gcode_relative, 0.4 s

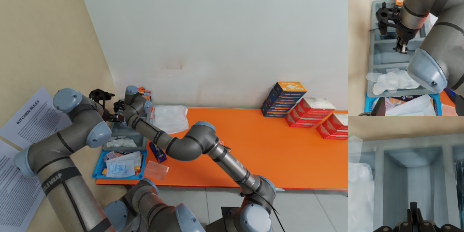R 578 411 123, -12 31 -94, 99 2 -12, 8. L 374 361 409, 46 -3 -89, -2 -100 2, 88. Camera -80 46 975, 66 1 -75, 2 -100 0

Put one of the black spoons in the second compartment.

T1 G91 G1 X-1.1 Y6.3 Z-22.2 A-1.1 B-2.1 C0.1 S0.0
